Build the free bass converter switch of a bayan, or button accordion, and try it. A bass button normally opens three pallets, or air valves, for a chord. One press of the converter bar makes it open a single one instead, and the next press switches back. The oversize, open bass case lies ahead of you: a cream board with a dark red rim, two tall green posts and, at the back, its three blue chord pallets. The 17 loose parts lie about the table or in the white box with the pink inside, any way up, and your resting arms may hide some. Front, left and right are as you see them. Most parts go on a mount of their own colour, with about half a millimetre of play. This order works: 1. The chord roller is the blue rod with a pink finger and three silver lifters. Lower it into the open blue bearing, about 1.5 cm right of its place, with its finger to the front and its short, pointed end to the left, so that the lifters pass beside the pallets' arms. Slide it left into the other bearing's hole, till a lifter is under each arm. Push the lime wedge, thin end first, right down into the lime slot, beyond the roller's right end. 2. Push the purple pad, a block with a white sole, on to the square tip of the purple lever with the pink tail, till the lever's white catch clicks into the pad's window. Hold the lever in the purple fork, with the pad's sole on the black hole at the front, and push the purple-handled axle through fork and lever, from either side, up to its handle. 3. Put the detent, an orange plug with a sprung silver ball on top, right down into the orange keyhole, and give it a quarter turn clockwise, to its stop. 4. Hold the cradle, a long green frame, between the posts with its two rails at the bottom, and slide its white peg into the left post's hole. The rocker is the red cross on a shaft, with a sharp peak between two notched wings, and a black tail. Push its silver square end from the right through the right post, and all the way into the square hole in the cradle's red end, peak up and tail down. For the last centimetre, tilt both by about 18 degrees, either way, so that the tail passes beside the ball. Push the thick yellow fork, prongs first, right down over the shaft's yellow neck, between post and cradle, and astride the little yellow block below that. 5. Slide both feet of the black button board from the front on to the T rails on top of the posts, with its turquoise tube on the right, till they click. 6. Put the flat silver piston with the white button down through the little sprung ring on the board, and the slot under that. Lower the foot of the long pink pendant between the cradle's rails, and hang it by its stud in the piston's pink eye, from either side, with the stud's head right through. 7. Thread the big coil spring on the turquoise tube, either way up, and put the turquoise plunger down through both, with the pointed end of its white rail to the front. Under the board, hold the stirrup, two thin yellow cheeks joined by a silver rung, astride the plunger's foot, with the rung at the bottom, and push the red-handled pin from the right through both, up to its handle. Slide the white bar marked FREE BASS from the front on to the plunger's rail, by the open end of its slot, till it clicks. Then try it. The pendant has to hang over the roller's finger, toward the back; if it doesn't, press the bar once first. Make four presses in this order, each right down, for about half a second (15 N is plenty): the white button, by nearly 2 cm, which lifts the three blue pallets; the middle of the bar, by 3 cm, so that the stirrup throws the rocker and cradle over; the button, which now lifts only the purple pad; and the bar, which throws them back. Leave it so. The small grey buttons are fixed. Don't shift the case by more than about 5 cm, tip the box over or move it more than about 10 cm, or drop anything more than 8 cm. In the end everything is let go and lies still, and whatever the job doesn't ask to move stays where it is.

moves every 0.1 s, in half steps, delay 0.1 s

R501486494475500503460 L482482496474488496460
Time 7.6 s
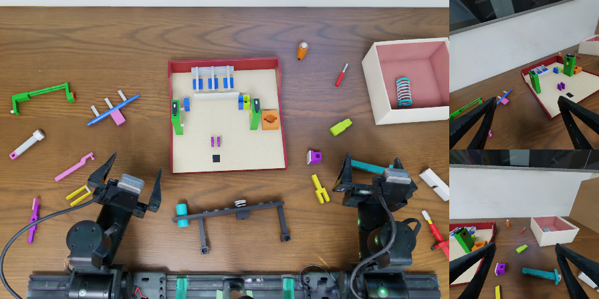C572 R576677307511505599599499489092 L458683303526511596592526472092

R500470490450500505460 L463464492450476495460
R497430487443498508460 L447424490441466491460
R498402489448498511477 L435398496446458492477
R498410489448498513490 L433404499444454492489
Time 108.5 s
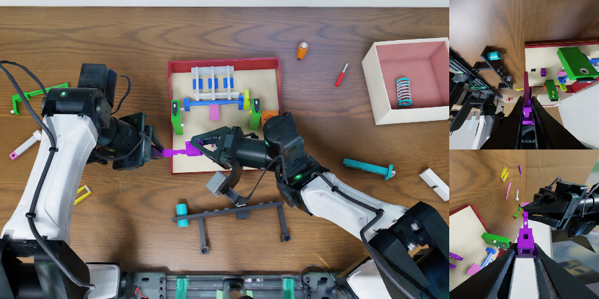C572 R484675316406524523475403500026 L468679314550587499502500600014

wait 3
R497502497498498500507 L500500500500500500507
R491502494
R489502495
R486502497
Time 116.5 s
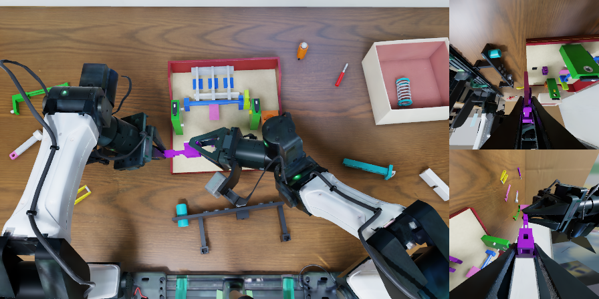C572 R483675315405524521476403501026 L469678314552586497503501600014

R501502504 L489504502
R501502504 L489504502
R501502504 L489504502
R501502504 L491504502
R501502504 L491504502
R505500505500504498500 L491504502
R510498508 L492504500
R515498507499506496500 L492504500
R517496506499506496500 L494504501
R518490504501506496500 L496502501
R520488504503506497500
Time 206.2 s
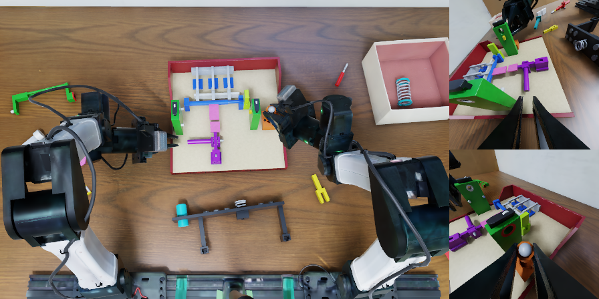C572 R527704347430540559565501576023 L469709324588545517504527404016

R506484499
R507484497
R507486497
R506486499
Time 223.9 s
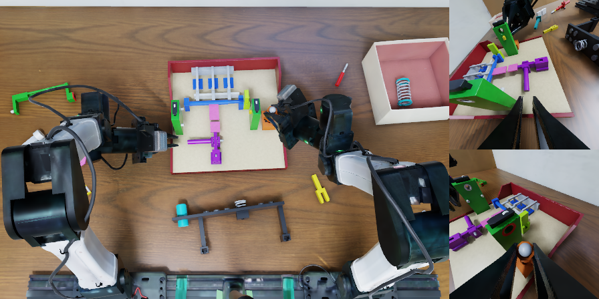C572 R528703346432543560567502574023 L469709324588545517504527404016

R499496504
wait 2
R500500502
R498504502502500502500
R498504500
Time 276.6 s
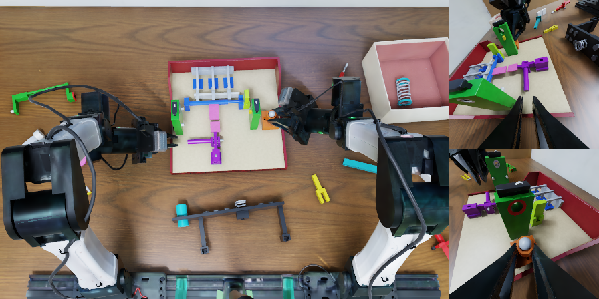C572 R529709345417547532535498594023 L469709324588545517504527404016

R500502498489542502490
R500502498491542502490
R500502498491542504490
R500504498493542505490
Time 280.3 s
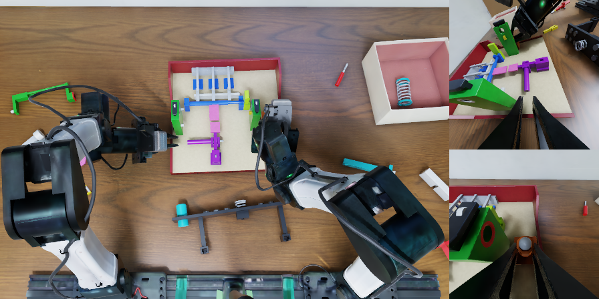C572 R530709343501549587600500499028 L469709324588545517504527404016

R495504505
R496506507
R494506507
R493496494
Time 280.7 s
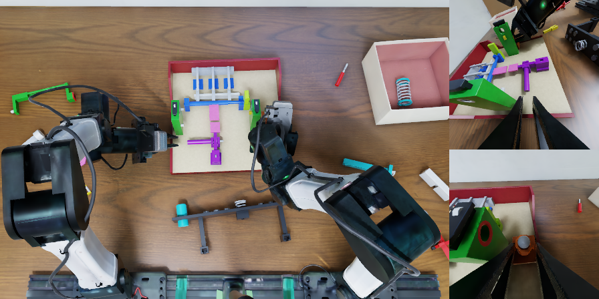C572 R531709342505548588600501494033 L469709324588545517504527404016

R493488486
R492484480
R493480476
R495476474
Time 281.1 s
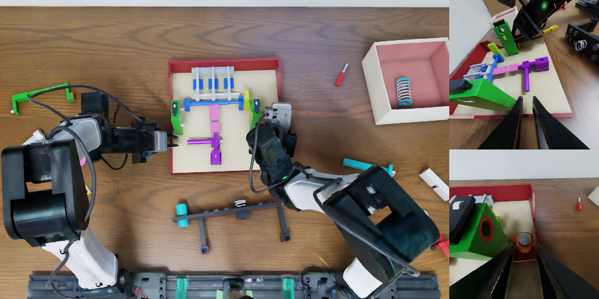C572 R530710341505549587600500494033 L469709324588545517504527404016

R496478472
R498482473
R500486471
R504490474
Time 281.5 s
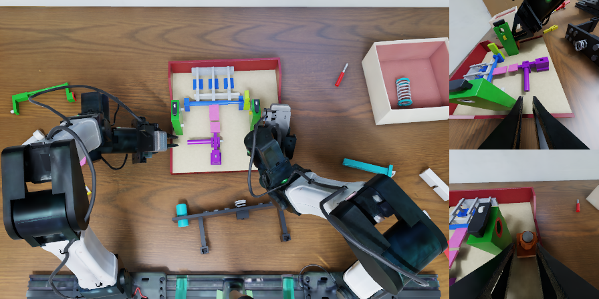C572 R529707339505548588600501494033 L469709324588545517504527404016

R505494479
R508498481
R508498483
R508498483
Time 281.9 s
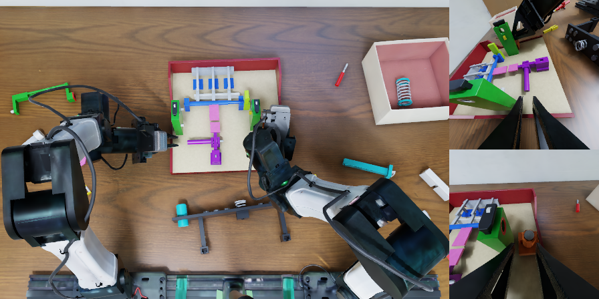C572 R528706339504547588600501495033 L469709324588545517504527404016

R508500483
R509502488
R508506492
R505504495
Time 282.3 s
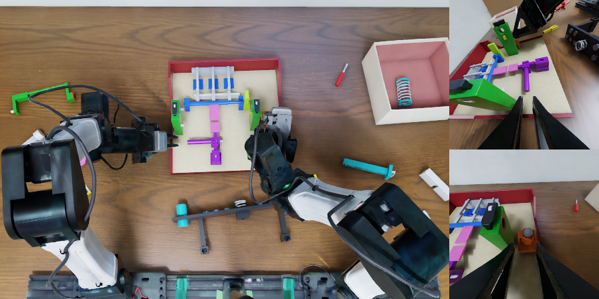C572 R529705337503547588600501495033 L469709324588545517504527404016

hold
hold
hold
hold
L492494490498498500531
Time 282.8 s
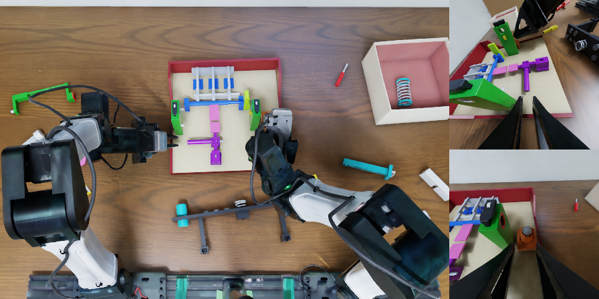C572 R529706336503548588600501496033 L469709324588545517504527404016

L486486480496496501531
L477480474495494505514
L471474473496492507500
L462478479489486512500
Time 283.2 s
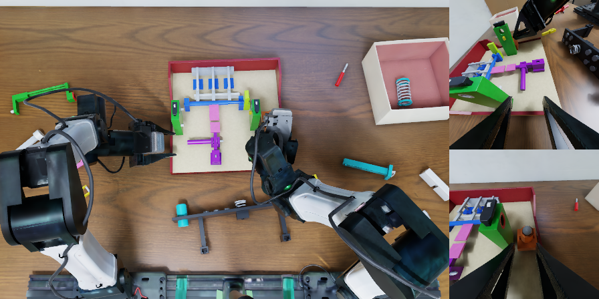C572 R529706336503548588600501496033 L468707321588545516506523403046

L452486485482482516500
L439498505468472524500
L430504530459464530500
L416506557453454535500
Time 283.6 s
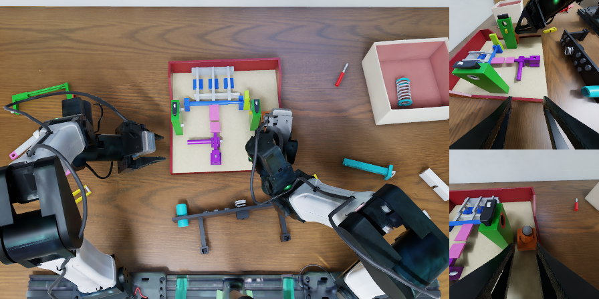C572 R529706336503548588600501496033 L461704318582554518515510402046

L405512569449444538500
L397522569443434536500
L393530566439426536500
L387526567443420535500
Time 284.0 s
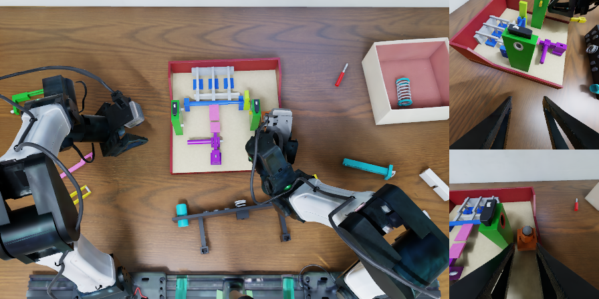C572 R529706336503548588600501496033 L449702328566571523540493408046

L383522566448416533500
L379518565452412532500
L377516563456408533500
L374512558462406533500
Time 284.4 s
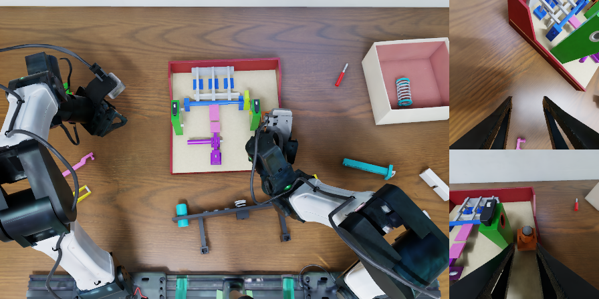C572 R529706336503548588600501496033 L435703339545586526573482434046

L373508554468404532500
L370502549475402531500
L369498545479400530500
L370500541483398529500
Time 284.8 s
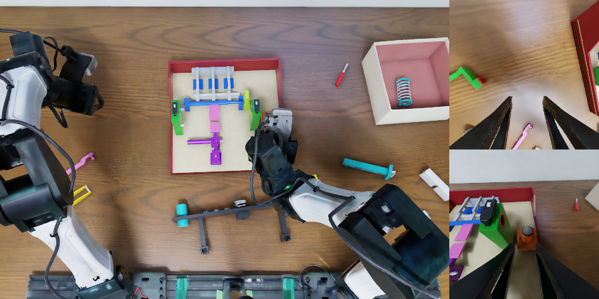C572 R529706336503548588600501496033 L421702349520594527596487475046

L369500538488398528500
L403530532491426523500
L435558527494452517500
L462552516495472511500
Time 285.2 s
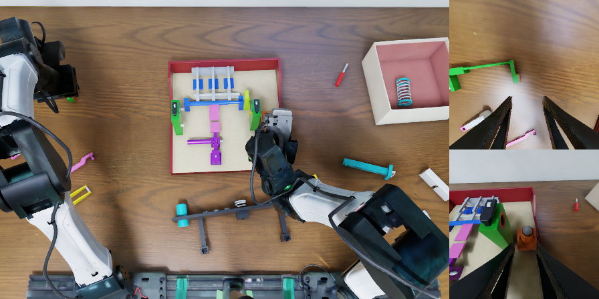C572 R529706336503548588600501496033 L408704357500596526599496516046

L474532505496484509500
L481510502498490508500
L483506502498494508500
L485506501498494508500
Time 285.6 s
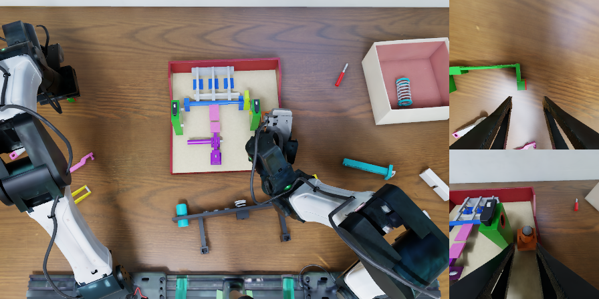C572 R529706336503548588600501496033 L406708359497597525597497523046

L485506501498494508500
L487506501499496506500
L492506500
L496506501
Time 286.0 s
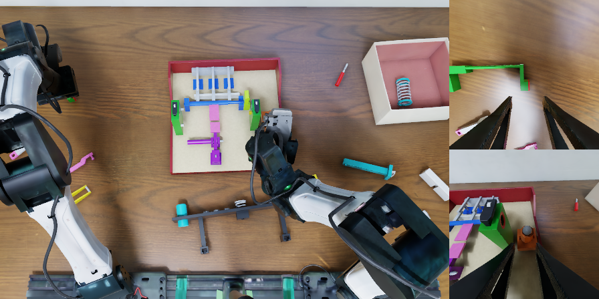C572 R529706336503548588600501496033 L405709359494597525597500525046

hold
hold
L500496502
L500498502
L500498502
L502496502
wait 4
L499514506
L498526508
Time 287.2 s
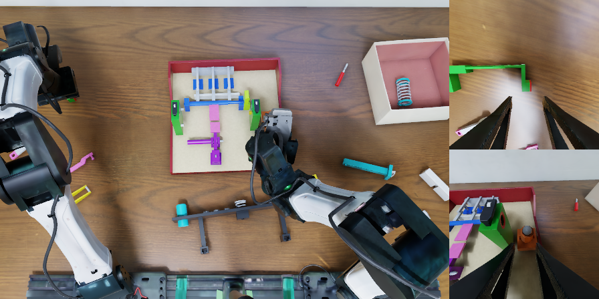C572 R529706336503548588600501496033 L404710359493597524597501525046

L499534506
L500538500
L502534498
L503534497
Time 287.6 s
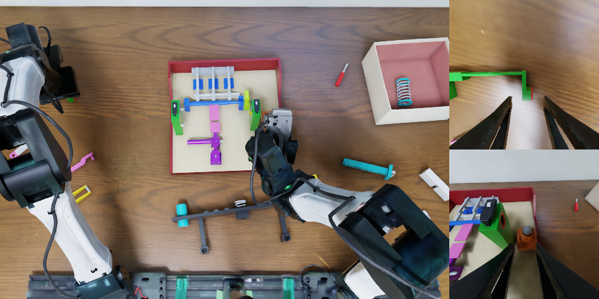C572 R529706336503548588600501496033 L404713361492596526597501525046

L504530493
L504528493
L504528493
L506532493
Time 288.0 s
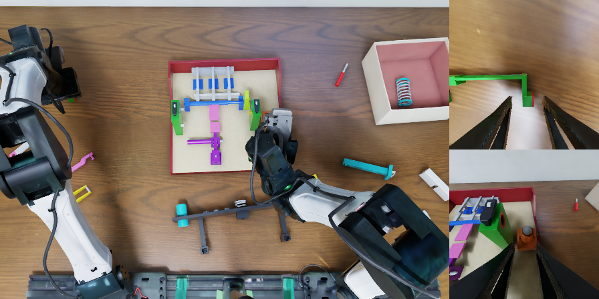C572 R529706336503548588600501496033 L403715362492596526597501525046

L506530491
L505524489
L505518489
L505516489
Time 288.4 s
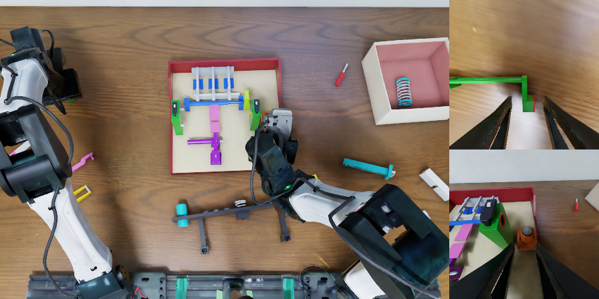C572 R529706336503548588600501496033 L403717363492596526597501525046

L505516489
L507516489
L507516489
L505514489
L502512490
L501506494
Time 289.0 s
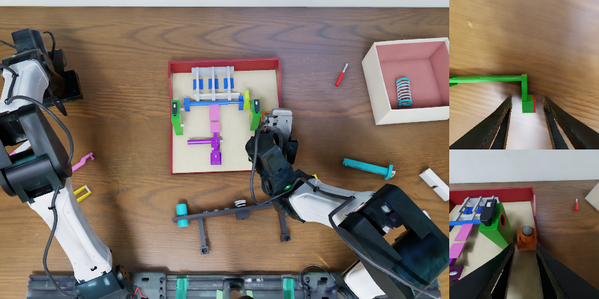C572 R529706336503548588600501496033 L403719362492597525597501525046

hold
hold
L500500500500500502460
L500500500500500502460
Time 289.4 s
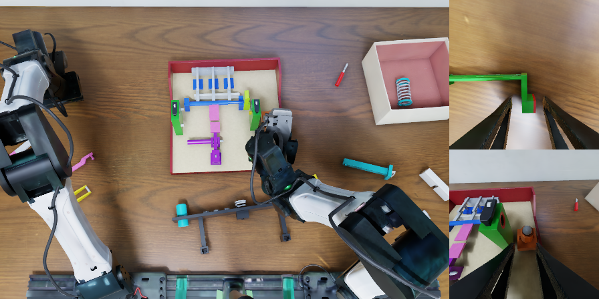C572 R529706336503548588600501496033 L404719361493597524597501525035

L500500500500500500476
L498498500500498500483
L500498500500500500483
L500498500500500500482
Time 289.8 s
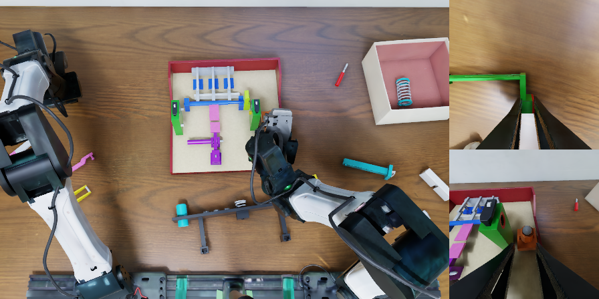C572 R529706336503548588600501496033 L404719361493597524597501525018

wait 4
R503500488500500500505 L500476502
R508500475500498500505 L500454500
R514498464 L513424505506508499490
R513496462 L526398514515518499490
R509484461501496506500 L558372517529538498490
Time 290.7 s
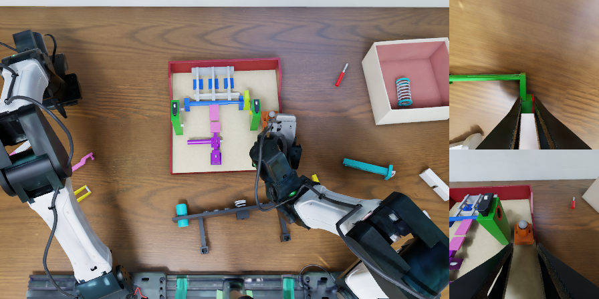C572 R531705332502548588600501497037 L405718358494598519597501525018

R507474461502496509500 L590354520542558497490
R496452472504490519500 L621356506544574493490
R485438484507486526500 L635372493544582493490
R475424492507480532500 L636388477544586493490
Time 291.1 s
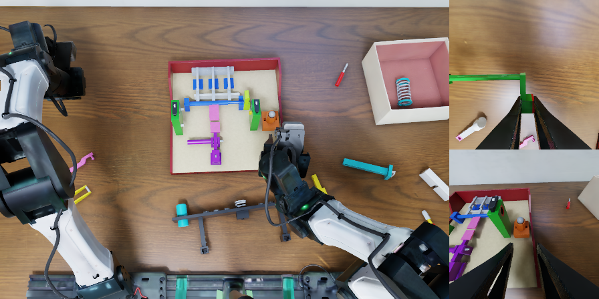C572 R533699327497546589600505501037 L416702357502594534600497501018

R471418494505476532500 L636394467544588493490
R471414494506474530500 L637394457548588496490
R466404499510472531500 L638396453554588498490
R465396500512472529500 L638404442558590498490
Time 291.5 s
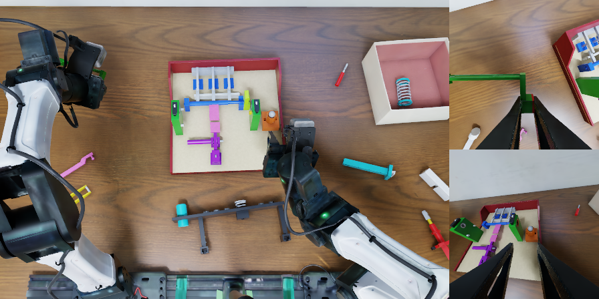C572 R530687324481541589597519511037 L433690349521586547592498462018

R465394500514474528500 L639410437560590499490
R468398495515474524500 L636422434560590499490
R471400494514474521500 L634428431564590500490
R474394490516472520500 L630438432566588500490
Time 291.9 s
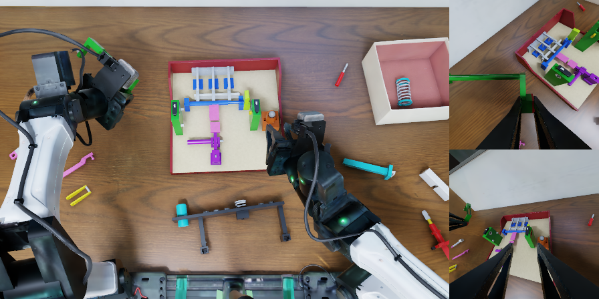C572 R528674323467532589592530523037 L450681339542572555570514430018

R474384486518472520500 L628444432567586501490
R466380499520470519500 L626454438567584501490
R454380512523470517500 L624462439568582499490
R446416539516476512500 L627474452568582499490
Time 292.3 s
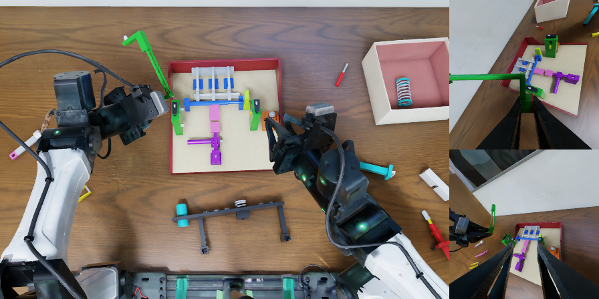C572 R525658322454521586585537537037 L466678331563555555538540417018

R442452557509484506500 L628484461568580497490
R451484555502490502500 L622496468561572495490
R460488542502492500500 L610514467548564494490
R471480530503494503500 L593518467538554496490
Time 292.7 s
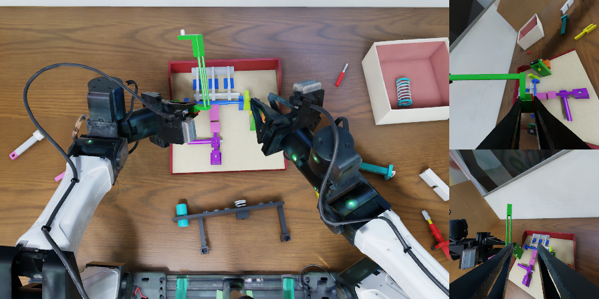C572 R517653329448517583581538544037 L484678331582536545508569428018

R476476523505494503500 L579512466534546495490
R482478516505496503500 L567506466530540494490
R485478513505496503500 L559506466526536493490
R487478512505496503500 L539502472517526496490
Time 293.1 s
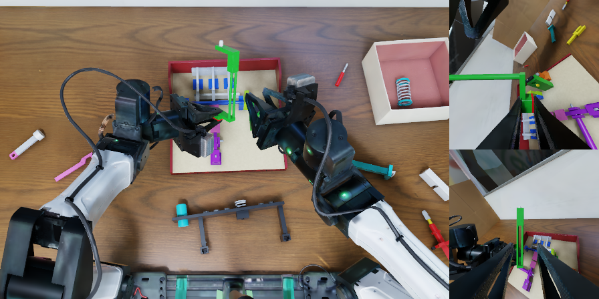C572 R516653331447516583581538545037 L496682330590528533496581441018

R487480512 L524500475509518498490
R488482510 L513492480507512497490
R488484510 L510492482507512497490
R490484508 L510492484505510497490
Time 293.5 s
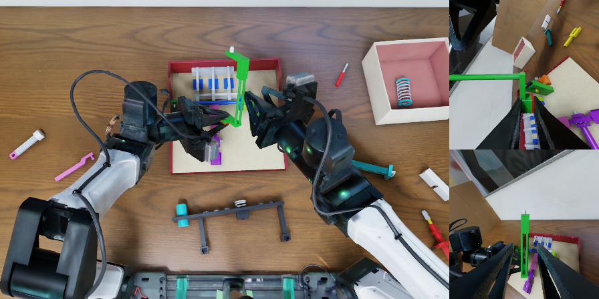C572 R515653332446515583580538545037 L498683329592527529493583445018

R495488505 L510492484505510497490
R498494502 L509492486503508497490
L506492491502506498490
L503494495
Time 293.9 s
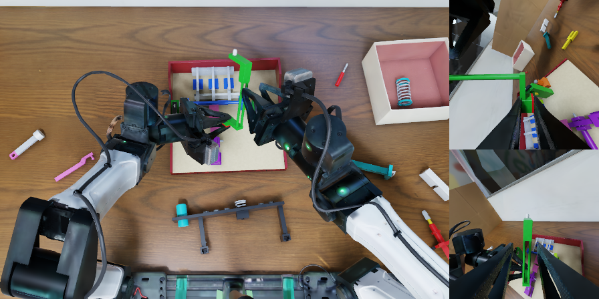C572 R514651332445514582580538547037 L499683328593526526492584446018

L500494498
L500496500
L500496500
L500496502
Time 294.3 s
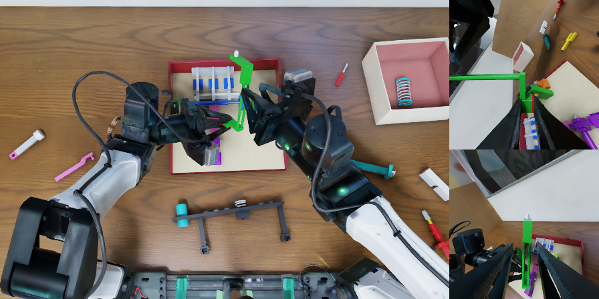C572 R514651332445514582579538547037 L499682327593525525491584447018

L500496502
L500494502
L500494502
L500494502
L500494502
L500496502
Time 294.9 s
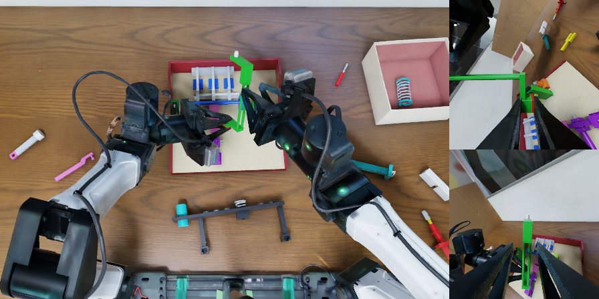C572 R514651332445513582579538547037 L499682327593526525491584446018

L500496502
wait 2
R495502513498502500500
R491504523
R491506523
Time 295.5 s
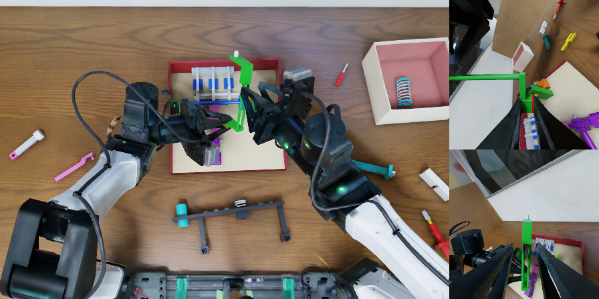C572 R513651333445514582580538547037 L499682327593525525491584447018

R494508519
R494504517498504500500
R493504515
R491504514
